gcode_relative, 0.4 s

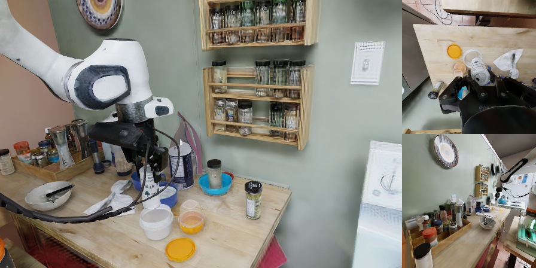R 364 -129 182, 10 4 -99, -3 100 3, 50. Camera -81 -607 528, 77 53 -35, 54 -84 -7

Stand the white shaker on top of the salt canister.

G91 G1 X52.9 Y20.3 Z42.2 A0.0 B0.2 C0.3 S9.9
